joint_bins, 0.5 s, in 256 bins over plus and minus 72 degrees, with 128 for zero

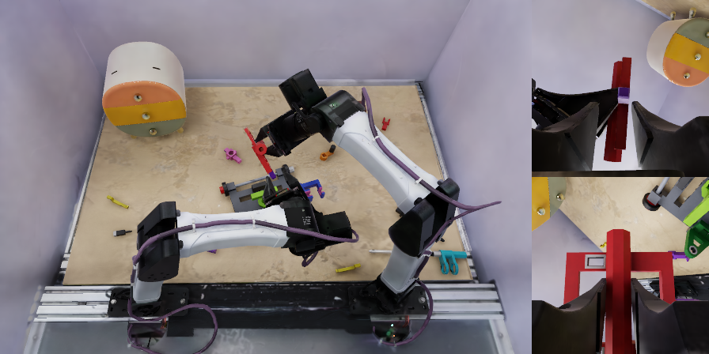R joints 38 101 106 -61 -8 90, 317 13 266, 33 45 -83, -66 -51 -55, 24. L joints -79 110 97 -71 -62 71, 233 -23 246, 87 13 -48, -33 87 -37, 35. Camera -162 13 966, 49 -1 -87, -1 -100 0

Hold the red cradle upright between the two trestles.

129 129 129 127 130 129 0 128 128 129 128 128 128 102
